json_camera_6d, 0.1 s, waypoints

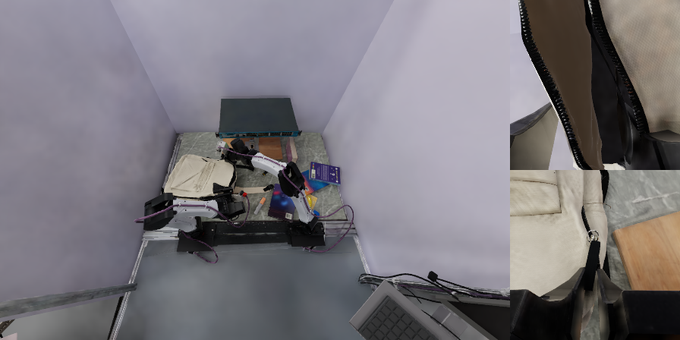R -178 -66 1010, -78 -2 62, 28 -90 33, 11. L -212 101 902, -23 -66 72, 3 73 68, 55. Camera 975, 3 -51 -86
{"right": {"position": [-0.178, -0.066, 1.010], "rotation": [-0.556, -0.427, -0.713, 0.277, -0.904, 0.326], "gripper": 0.011}, "left": {"position": [-0.212, 0.101, 0.902], "rotation": [0.973, -0.175, 0.149, 0.027, 0.731, 0.681], "gripper": 0.055}}

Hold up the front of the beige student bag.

{"right": {"position": [-0.177, -0.062, 1.021], "rotation": [-0.565, -0.428, -0.705, 0.271, -0.904, 0.332], "gripper": 0.030}, "left": {"position": [-0.213, 0.102, 0.901], "rotation": [0.974, -0.171, 0.146, 0.028, 0.736, 0.676], "gripper": 0.056}}
